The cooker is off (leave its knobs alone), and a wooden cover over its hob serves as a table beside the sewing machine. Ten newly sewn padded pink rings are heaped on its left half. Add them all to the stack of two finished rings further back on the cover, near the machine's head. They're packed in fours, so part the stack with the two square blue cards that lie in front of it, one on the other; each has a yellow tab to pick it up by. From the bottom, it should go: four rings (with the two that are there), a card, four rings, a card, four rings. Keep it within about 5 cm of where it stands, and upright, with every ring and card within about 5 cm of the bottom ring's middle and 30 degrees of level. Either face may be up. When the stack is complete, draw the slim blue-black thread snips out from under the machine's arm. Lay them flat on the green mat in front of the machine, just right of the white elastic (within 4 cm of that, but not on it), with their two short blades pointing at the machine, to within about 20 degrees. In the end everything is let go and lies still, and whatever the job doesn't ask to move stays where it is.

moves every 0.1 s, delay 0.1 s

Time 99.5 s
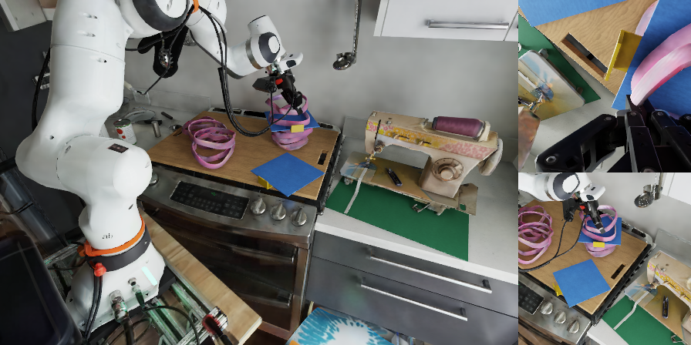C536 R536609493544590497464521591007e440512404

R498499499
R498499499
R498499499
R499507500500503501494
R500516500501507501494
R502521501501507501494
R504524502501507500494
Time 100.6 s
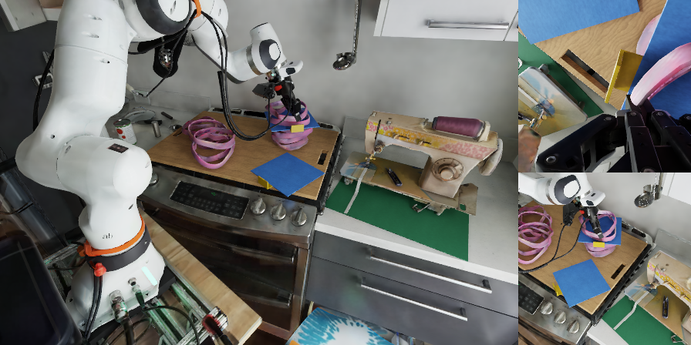C536 R535616491541591493468522592007e441514406

R505505506503503497494
R505504506503503497494
R505504506502503498494
R505504505502502498494
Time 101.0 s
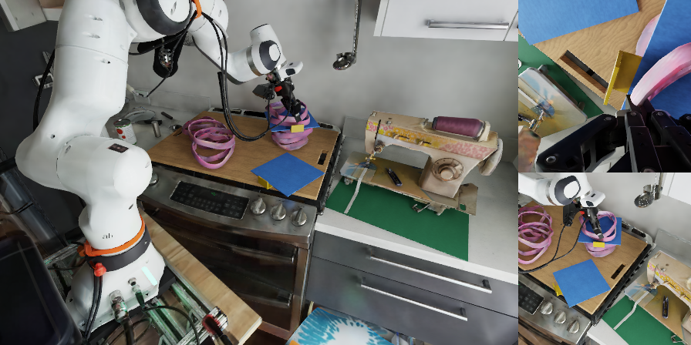C536 R535616491542591493468521592007e441515406

R505504505502502498494
R505504505502502498494
R504503504
R503502503
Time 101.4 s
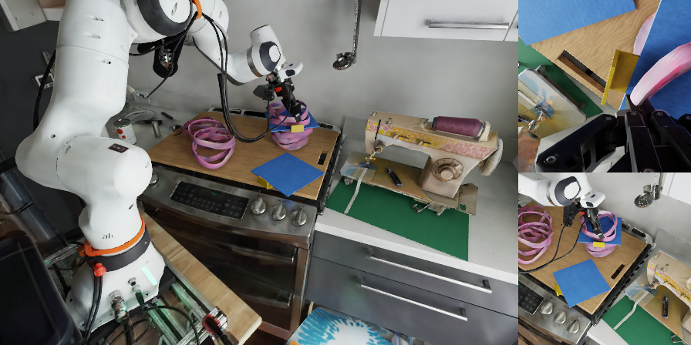C536 R536618492542590494470520593007e441515407

R502500501500500499522
R502499500500500499522
R501499499500500499522
R500499499499500499510
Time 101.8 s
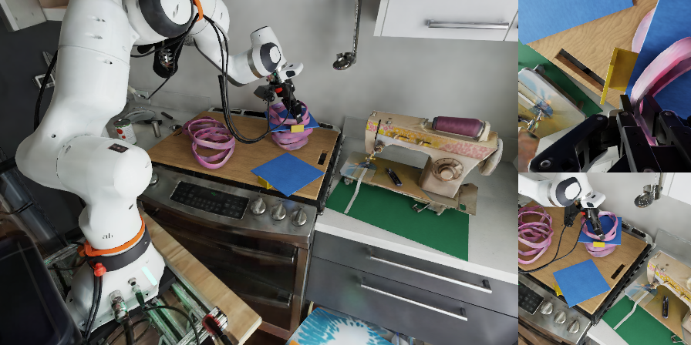C536 R537618493543590494471519594029e441516407

R494490500
R489480500
R479467502500498501500
R469456501501498503500
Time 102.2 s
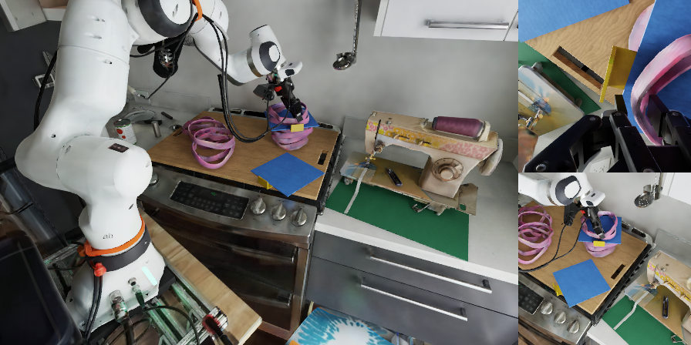C536 R535615495544590496470519594029e440515406

R459455500502497505500
R451460498503496507500
R446469496504494509500
R442482494505494511500
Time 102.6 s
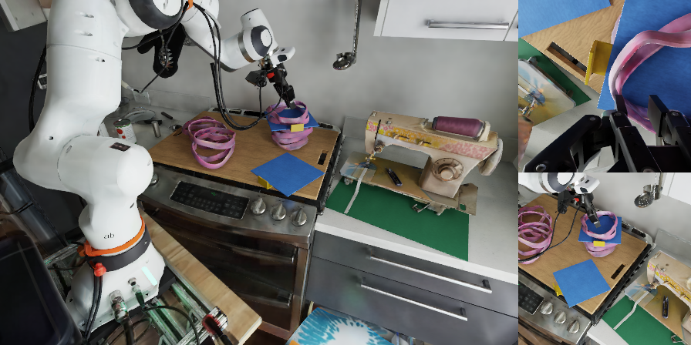C536 R524602500541591501467514593029e436510402

R439490492505493512500
R437495493505492512500
R437499494506491512500
R436502494506491512500
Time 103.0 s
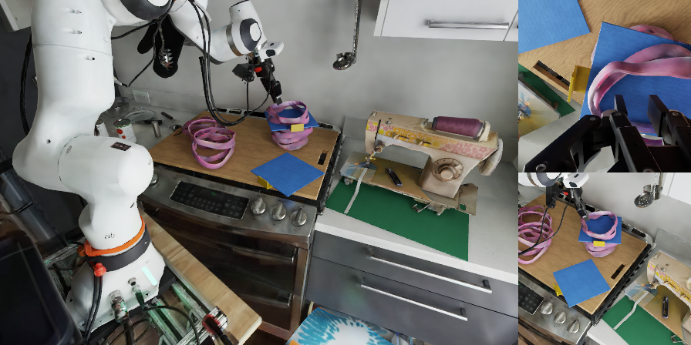C536 R512601502535593506463508592029e433505397

R437504494507491511500
R438506493507491511500
R439507493507490511500
R439508492506490511500
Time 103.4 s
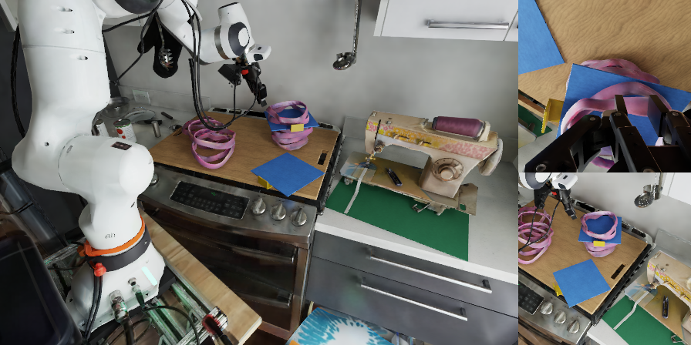C536 R495605504525596515456497590029e430502393

R440507492506491510500
R440507492507491510500
R440506492507491510500
R441506491507491510500
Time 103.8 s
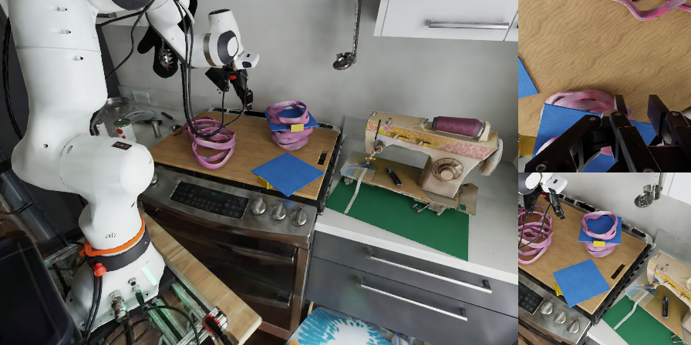C536 R482609506518596522452489587029e428500391

R442505491506491509500
R442505491507491509500
R442505492507491509500
R443505492507491509500
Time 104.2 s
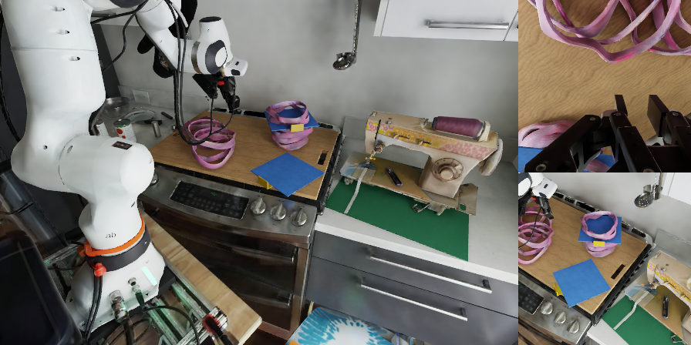C536 R465614507507595529448479583029e426499389

R447504491506491508500
R459500490505492506500
R465498489504493505500
R469497489504494504500
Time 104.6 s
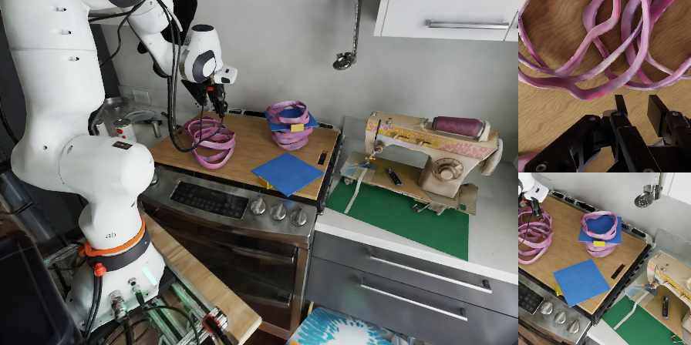C536 R455617508500594533445473579029e425499389

R471496489504494504500
R473496489504495503500
R476495489504495503500
R479494488503495503500
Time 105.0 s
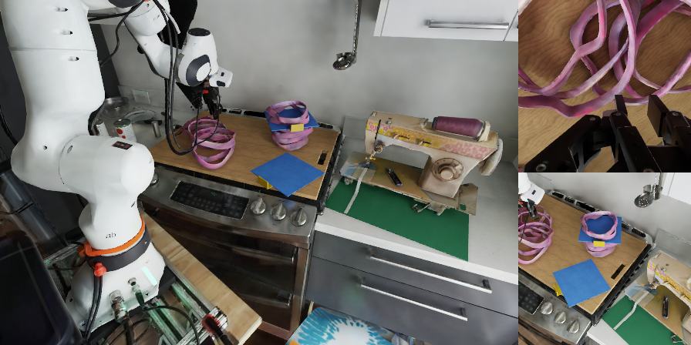C536 R449618509497594535445469577029e424499389

R480494488503495503500
R482494488503496502500
R482494488503496502500
R483494488502496502500
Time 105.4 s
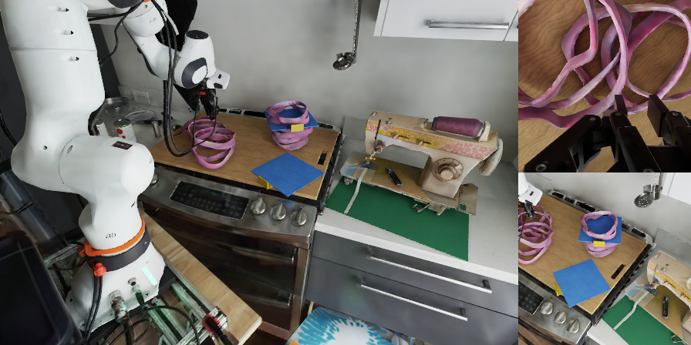C536 R445619509495593537444467576029e424499389

R486493488502496502500
R489492488502496501500
R491492488502497501500
R492492488502497501500
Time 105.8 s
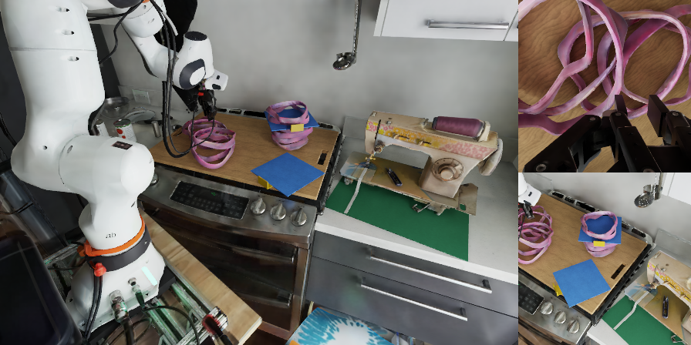C536 R444619509493593537444466575029e424499389

R492492488501497501500
R492492488501497500500
R493492489
R496493491
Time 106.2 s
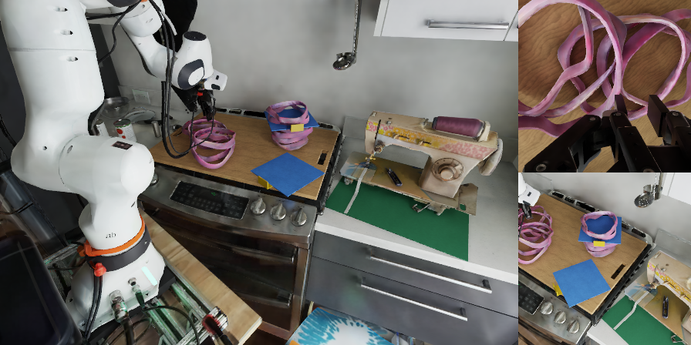C536 R442618508493592537443465574029e423498387

R498496494
R501499497
hold
R501502503
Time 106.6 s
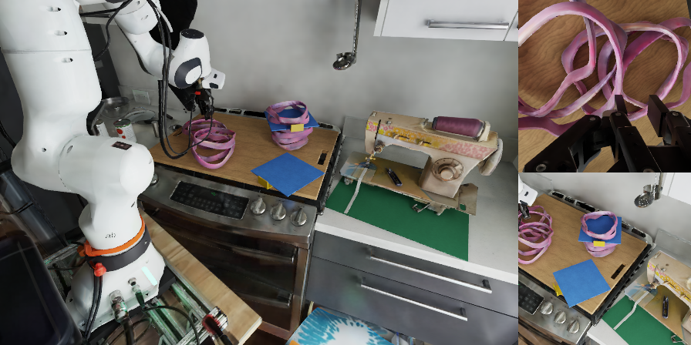C536 R442616505492592538442465573029e423497385

R500502504
R500502504
R500502504
R501502504
R501502504
R501502504
R501502504
R501517507
R500531509500500501500
R500532510
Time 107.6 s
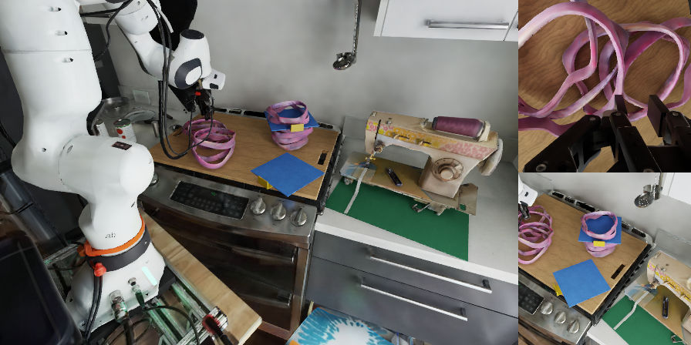C536 R441619505492592538442465574029e423498387

R500537512
R501536514
R500532515
R500528515
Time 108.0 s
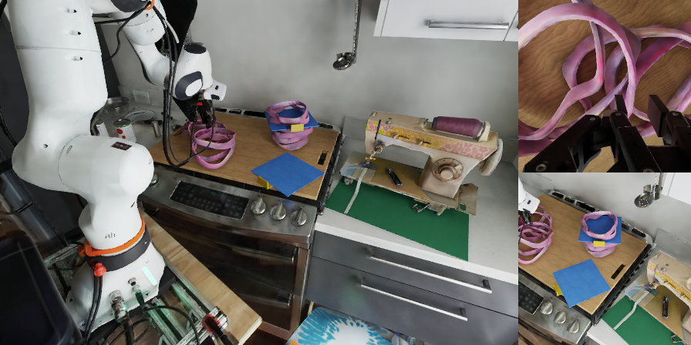C536 R441630508492592537442465574029e424502394

R500521514
R500515512
R500508507
R499503502
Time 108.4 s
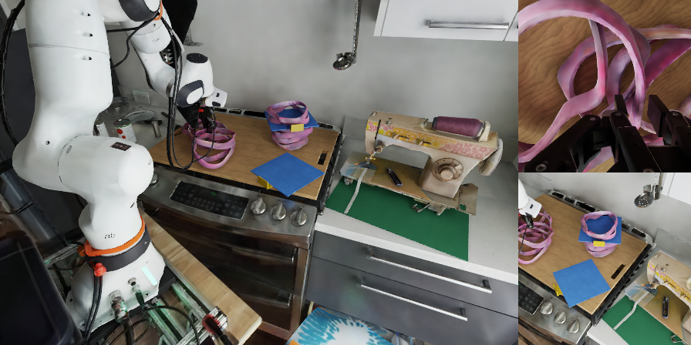C536 R441636510492592537442465574029e425505399

R499501500501499500493
R500500500501499500493
R500500499501499500493
hold
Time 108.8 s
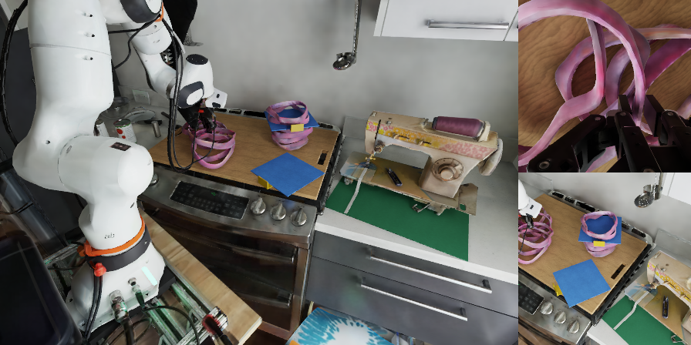C536 R441636510492592538442465574021e426505399

R500500499500499500479
R500501499500499500479
R500500499500499500481
R500500499500500500494
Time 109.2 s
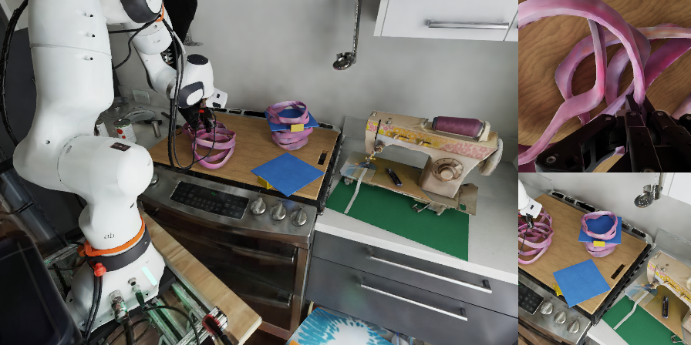C536 R441636511491592538442464573006e426505399

R500500499500500500495
R499500499500500500495
R500490498
R500480498
R509466499500498500495
R519453500501496499495
R533442500500493499495
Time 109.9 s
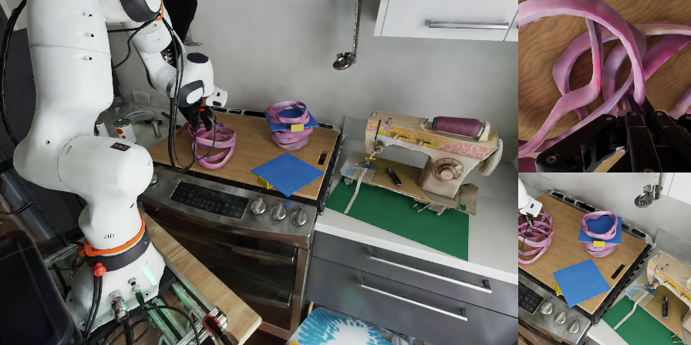C536 R442631512491592539441463572006e426504397

R544436499500490498495
R550434499500489497495
R552435499500488497495
R553440500500488496495
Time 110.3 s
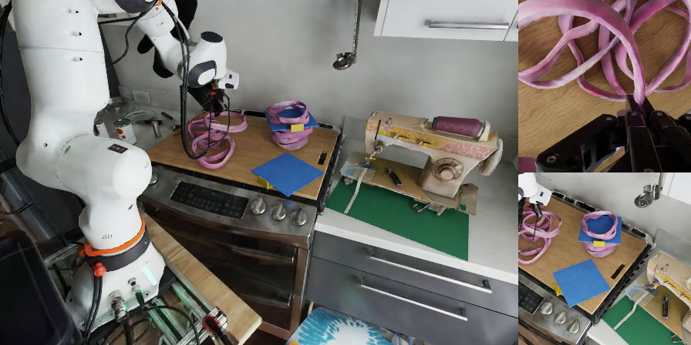C536 R457611514487590541434461564006e429500390

R555445501500487496495
R553458502499488496495
R551468502499488496495
R549476503498489496495
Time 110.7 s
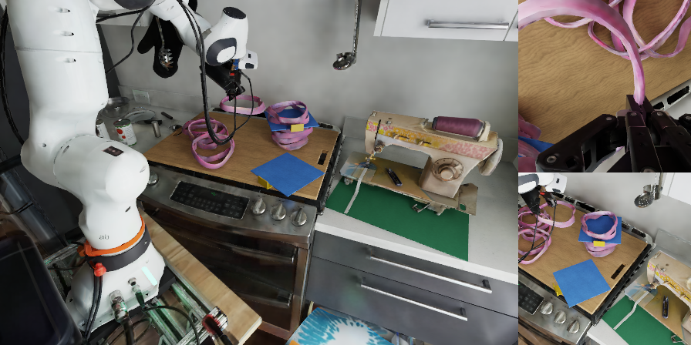C536 R471599515485589542427461556006e432499388

R535488504498492497495
R537496506498492497495
R540500508498492497495
R548500509498490497495
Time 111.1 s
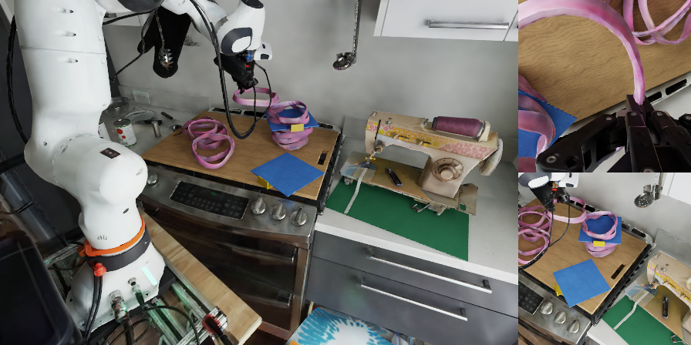C536 R481595516483589542421462548006e436501389

R539500508498493497495
R541503508498493497495
R542506509498492498495
R544507509498491498495
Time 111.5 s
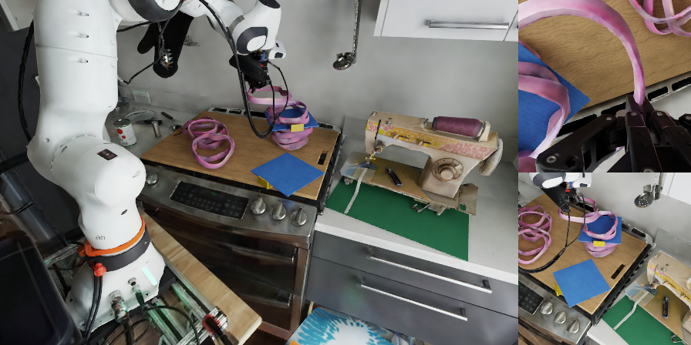C536 R493596518481589542416463541006e442506394

R538506507498493498495
R536507507499494498495
R530506507499494498495
R525505506498495499495
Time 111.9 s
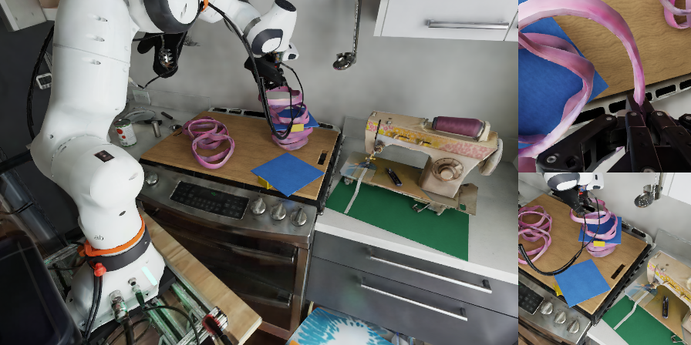C536 R502598520481589542414464536006e447511398

R522503505498496499495
R520502504498496499495
R517502503498497499495
R515502502498497499495
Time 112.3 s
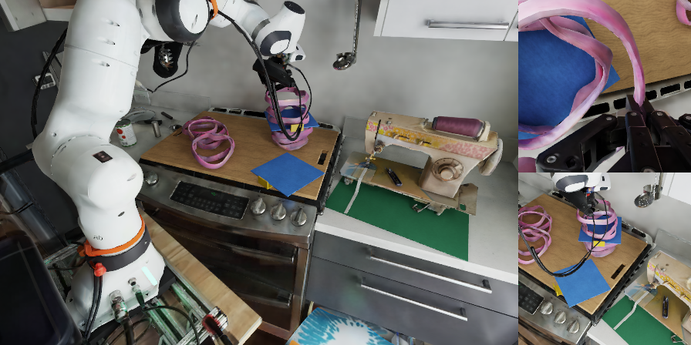C536 R507599521479589542412465532006e450514400

R514502501498497499495
R514502501498497499495
R514502501498497499495
R511501500497498500495
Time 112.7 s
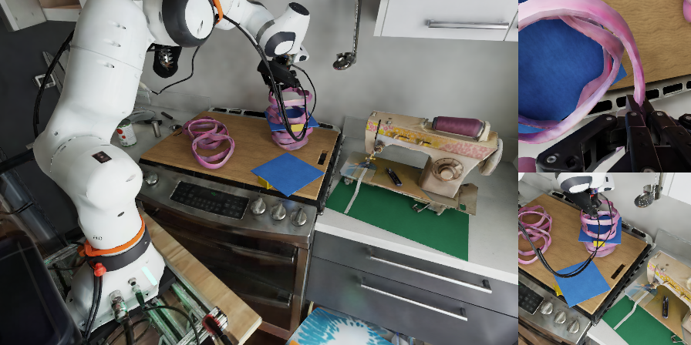C536 R511600522479588542411465529006e453517401

R508500500497499500495
R505500499
R504499499
R503499498
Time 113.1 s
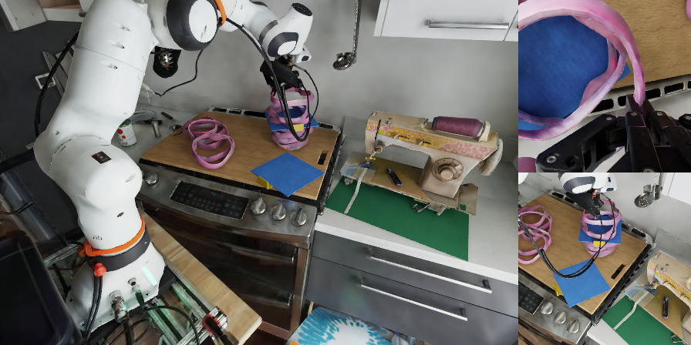C536 R512600522479588542411465529006e453518402

R503499498
R504500498
R504501497
R504502497
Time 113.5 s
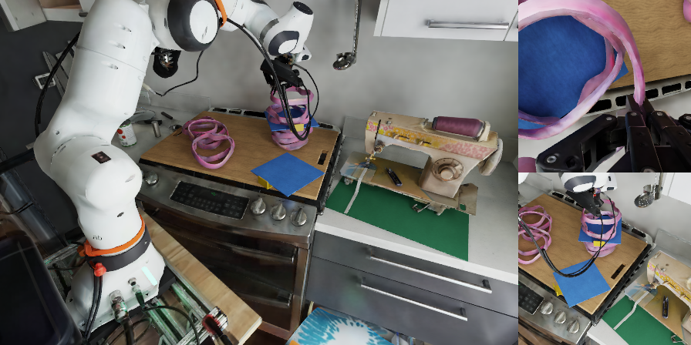C536 R512599522478589541411464528006e454518402

R503502498
hold
hold
hold
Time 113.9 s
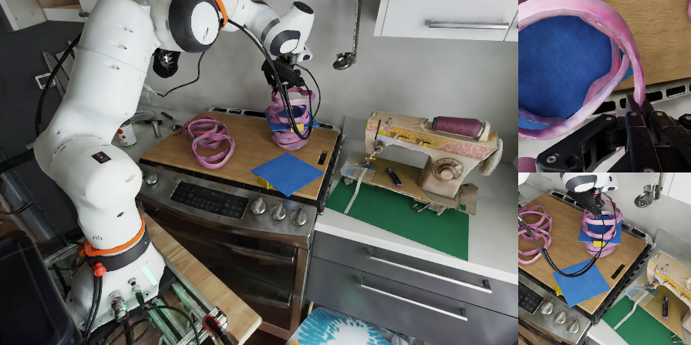C536 R513600522478589539411466529006e454519403

hold
hold
hold
hold
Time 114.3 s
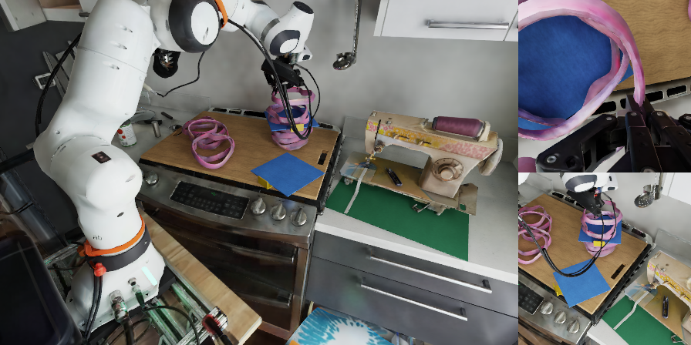C536 R512600522479589539411466530006e454519403

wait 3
R499508501502501500495
R499517503503501501495
R499523503504501501495
R498525504504501501495
R497521504504500501495
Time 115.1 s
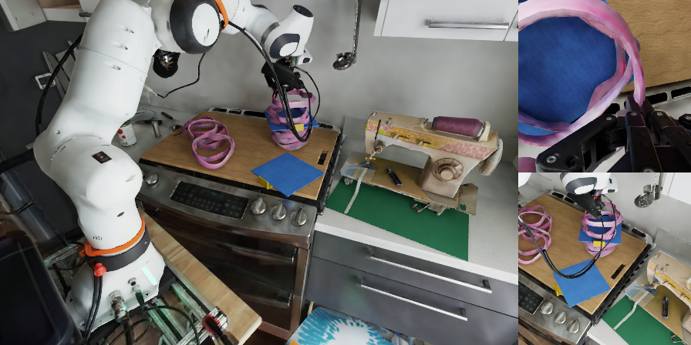C536 R513605522480590539411466531006e454520404

R495515504505500501495
R495507503505499501495
R494503502505499501495
R494500502505499502495
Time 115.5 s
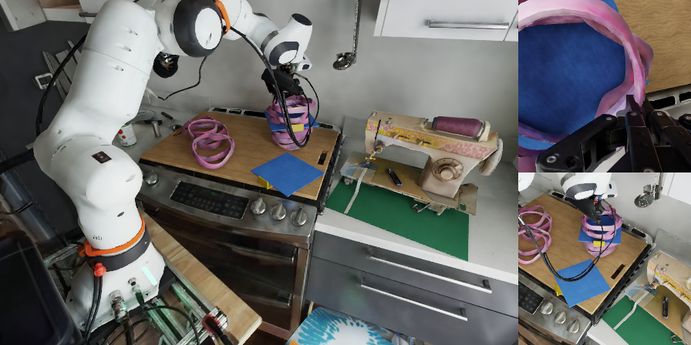C536 R514608522480590539411467532006e455521404

R494500502505499502495
R494500502505499502495
R494500502505499502495
R495500500504499501495
R496499499503499501495
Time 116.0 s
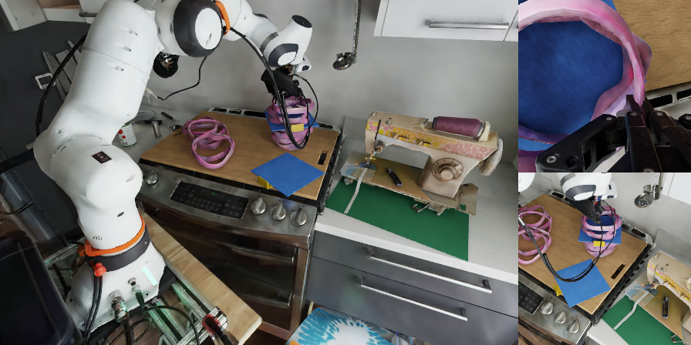C536 R513609523479588542412465531006e455521404

R497497497
R498495497
R498495497500500500522
R498496498500500500522
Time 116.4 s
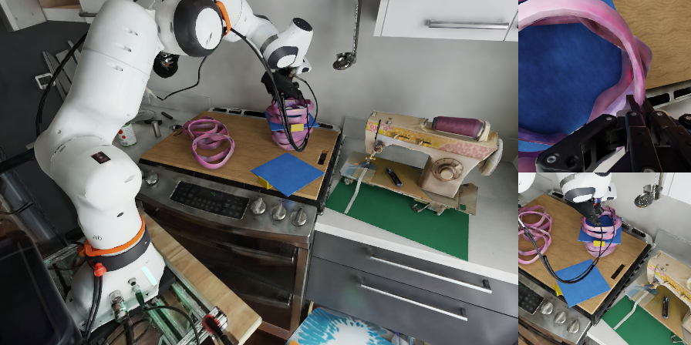C536 R513609523478588543412464530006e455521404

R498498499499500500522
R499500499499500500510
R503490494
R506480489
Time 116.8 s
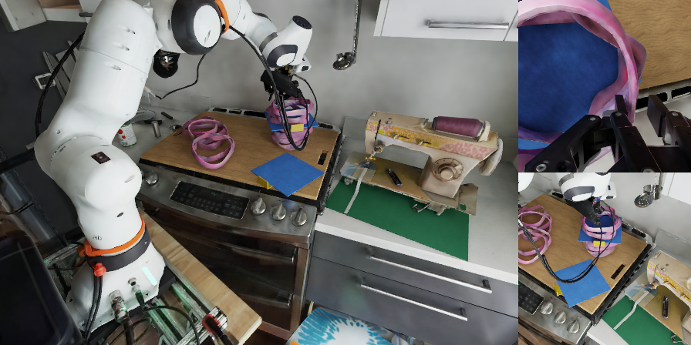C536 R512607523479588543412464530028e454519402

R494465489499502501500
R481454489498503502500
R467458489496506502500
R457466488495508503500
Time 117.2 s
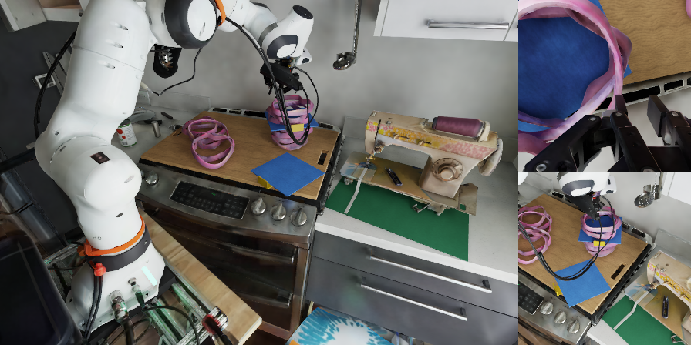C536 R508595521478587545413462531028e450513399

R455477488494508503500
R456495483494509502500
R460508480494509501500
R463517477494510501500
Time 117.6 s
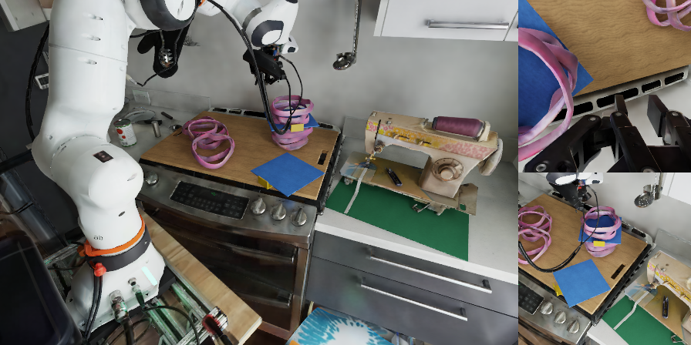C536 R495591518477587543416460536028e444507394

R472516480495509501500
R471515481496509501500
R469514482497509501500
R464514483497510501500
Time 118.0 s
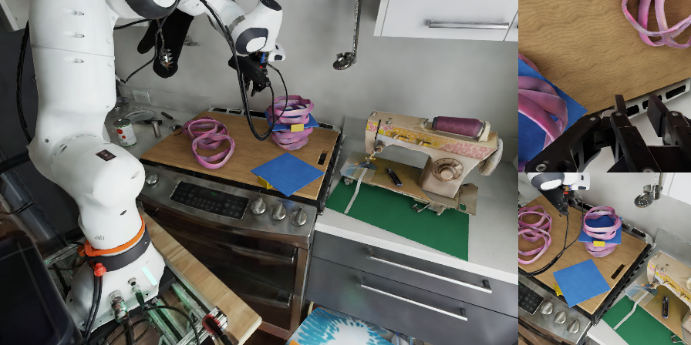C536 R485597512479589541419461543028e438502389

R470510487498508501500
R468509487498509502500
R467509487498509503500
R464512486498510503500
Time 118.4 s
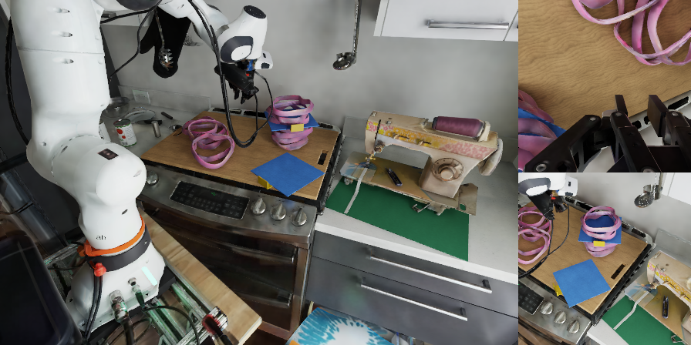C536 R475602507480590540422461549028e434499385

R470509489499508502500
R469509489499509502500
R467508489499509502500
R463510488498510503500
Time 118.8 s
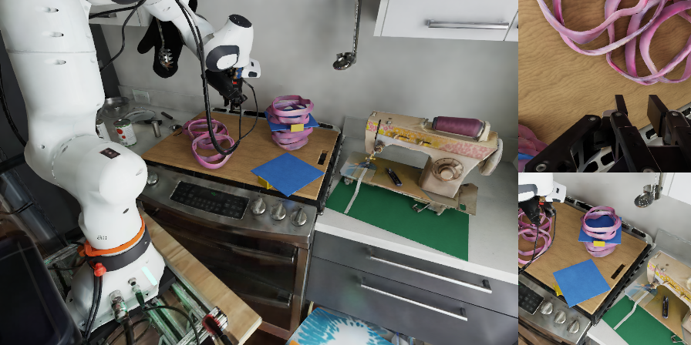C536 R465607502480590539426460554028e430496382

R469506491499508502500
R468506491499508502500
R467507491499509502500
R465508490499510503500
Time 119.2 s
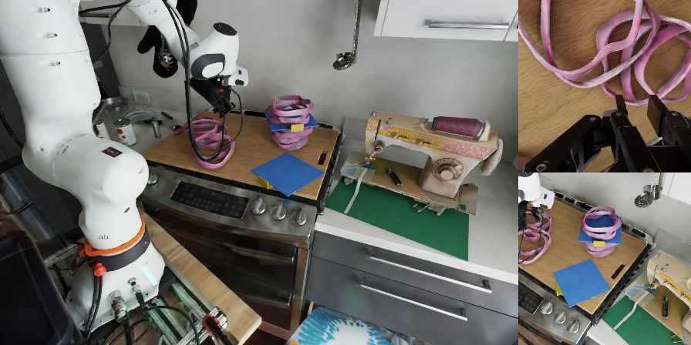C536 R455612497481591538430461559028e426495379

R469506493499509502500
R472504494499508502500
R476501497500507502500
R479500499500506502500
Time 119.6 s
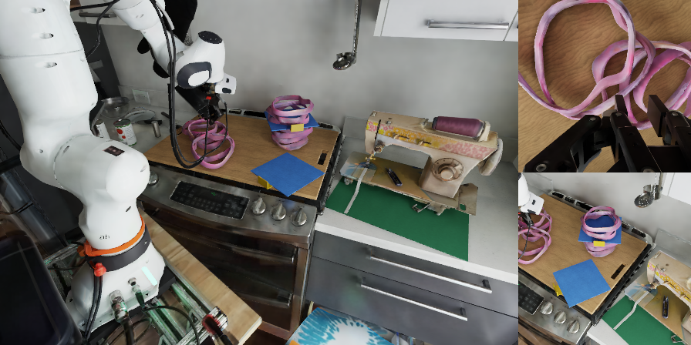C536 R446617492482591537434461564028e424494377

R481498501500506502500
R484497503501506502500
R486495505501505502500
R488495505501505502500
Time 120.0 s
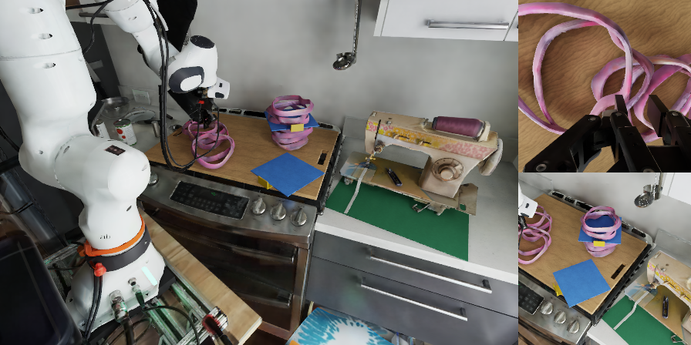C536 R441619490482591537436461566028e422493376

R489494506501505502500
R489494506501504502500
R488494507501504501500
R489493508501504501500
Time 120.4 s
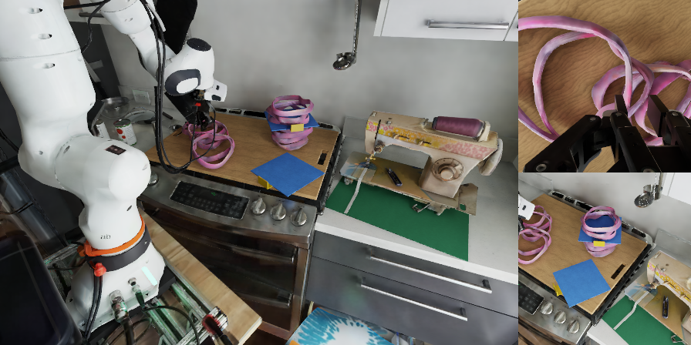C536 R439620488482591536438461568028e422493376

R491492509501504501500
R494491510501503501500
R496490510501503501500
R497490510501503501500
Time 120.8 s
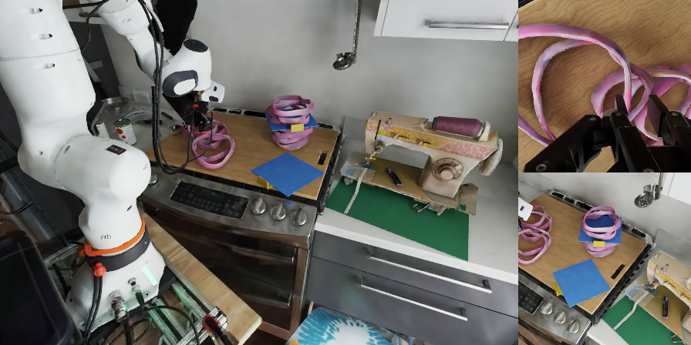C536 R438621488483592536438461568028e421493375

R497490510501503501500
R497491510
R498494509
R500497507
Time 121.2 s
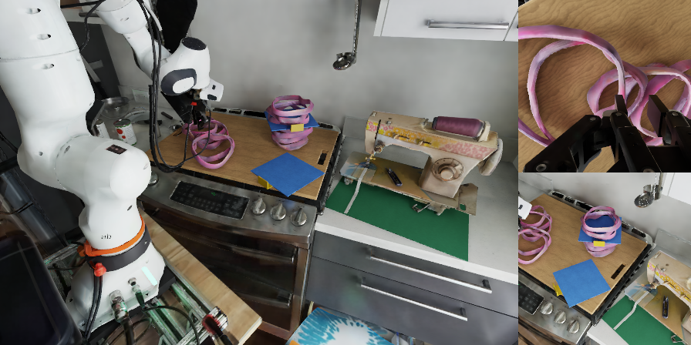C536 R436619489483591538440460570028e421493375

R502500505
R503502502
R503503501
R502503501
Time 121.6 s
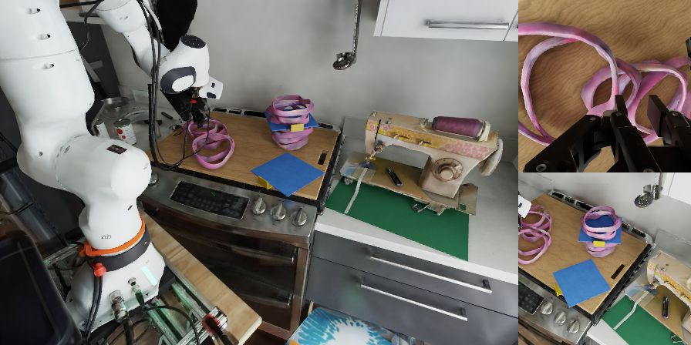C536 R437618490483591538441459570028e421493375

R501503501
R500503501
R499504501
R499504501
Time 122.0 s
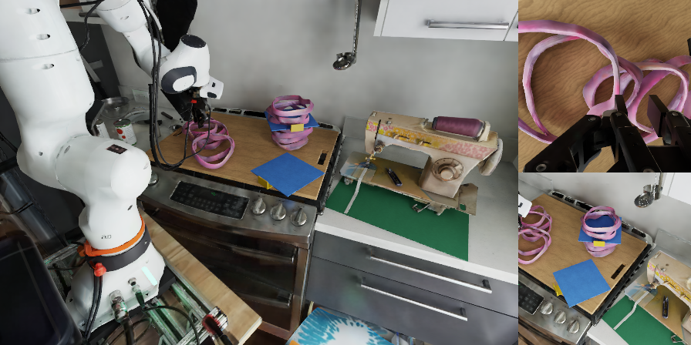C536 R437618490483591538440460569028e421493375

R500503501
R500503501
hold
hold
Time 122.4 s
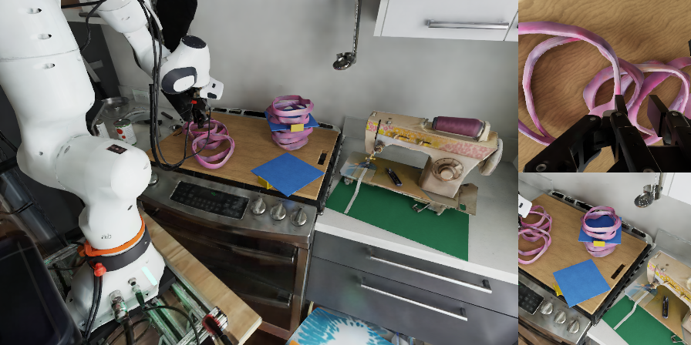C536 R437619490483591538440460570028e421493375

hold
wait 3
R505511506499501500500
R509524512497501500500
R510533515497502500500
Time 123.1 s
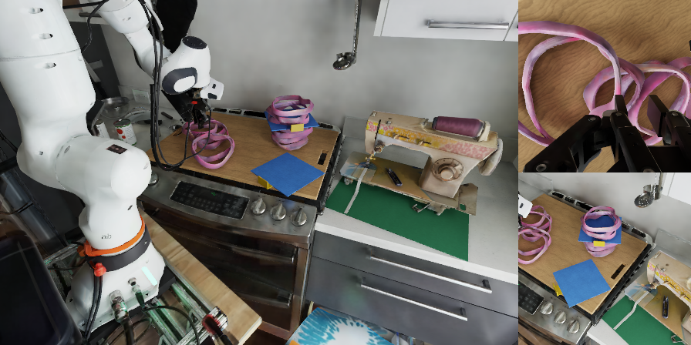C536 R438621491483592536441461570028e422495379

R509539517497502500500
R506538517
R502534517
R499526515
